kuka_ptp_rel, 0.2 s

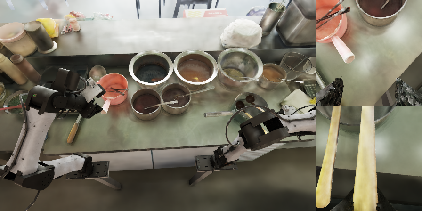R joints -82 92 82 -77 -21 -87, 105 -612 167, 36 0 -93, 9 -100 3, 15. L joints -23 67 91 -87 9 25, 200 222 305, 37 -32 -87, -75 -65 -8, 56. Camera -193 -22 959, 50 -3 -87, -6 -100 0

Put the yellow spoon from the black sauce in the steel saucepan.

R: PTP_REL {A1 0.51, A2 1.28, A3 0.07, A4 0.48, A5 0.40, A6 0.72}
R: GRIP(0.0)
L: GRIP(55.6)
